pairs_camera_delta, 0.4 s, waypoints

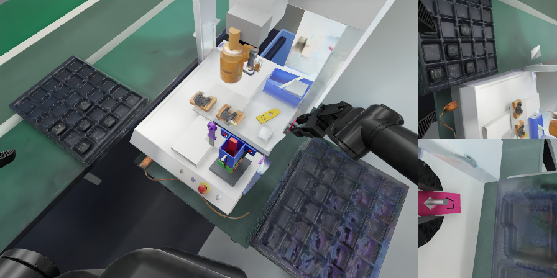R 329 -49 810, -24 2 97, -56 81 -16, 33. L -512 0 564, 56 -27 78, 73 61 -31, 94. Camera 711, 0 -44 -90

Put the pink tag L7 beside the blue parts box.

R: position x=-2 y=-3 z=+0 rotation rx=+0.0 ry=+0.1 rz=+0.3 grip=-10
